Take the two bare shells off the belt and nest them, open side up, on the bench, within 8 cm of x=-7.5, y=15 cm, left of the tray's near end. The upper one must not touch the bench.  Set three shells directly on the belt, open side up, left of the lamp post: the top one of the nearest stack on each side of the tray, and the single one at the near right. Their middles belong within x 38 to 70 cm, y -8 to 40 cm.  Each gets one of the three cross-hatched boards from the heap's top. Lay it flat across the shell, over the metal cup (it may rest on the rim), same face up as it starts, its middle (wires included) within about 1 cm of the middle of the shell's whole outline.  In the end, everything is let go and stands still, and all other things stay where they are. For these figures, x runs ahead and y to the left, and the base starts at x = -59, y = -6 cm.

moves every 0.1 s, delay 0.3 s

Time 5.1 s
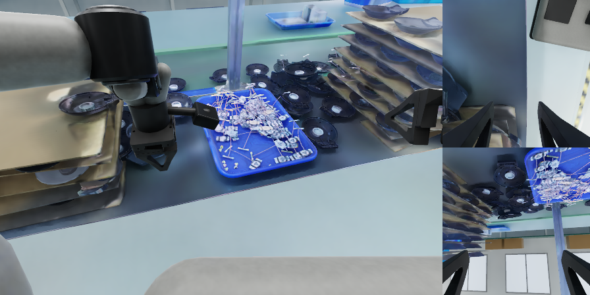C545 R571555320496563577400496498089e608567225 L467585324499600500518500402042e413512267

B508518485
B508518485
B509518485
B509518484
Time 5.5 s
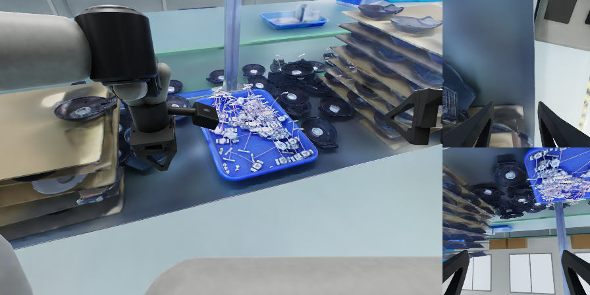C546 R574552318496563577400496497089e612563224 L470582322499600500518500402042e417508265

B509518484
B509518484
B509518484
B509517484
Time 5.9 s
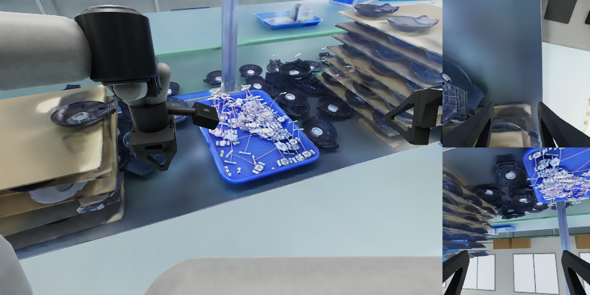C545 R575552318496563577400496497089e614564224 L472582323499600500518500402042e419509265

B509517485
B509517485
B508518485
B508518484
